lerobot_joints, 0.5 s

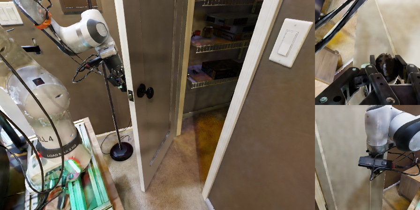R joints 18 -22 23 -162 -18 139 112, 308 180 885, 21 -27 -94, 83 55 2, 36. Camera 98 -499 1285, 40 70 -59, 86 -51 -1
{"j1.pos": 18.1, "j2.pos": -22.3, "j3.pos": 23.4, "j4.pos": -162.0, "j5.pos": -17.8, "j6.pos": 138.6, "j7.pos": 111.7, "grip.pos": 41}

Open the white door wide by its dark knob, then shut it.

{"j1.pos": 18.9, "j2.pos": -22.7, "j3.pos": 38.5, "j4.pos": -161.7, "j5.pos": -16.6, "j6.pos": 144.5, "j7.pos": 139.7, "grip.pos": 0}
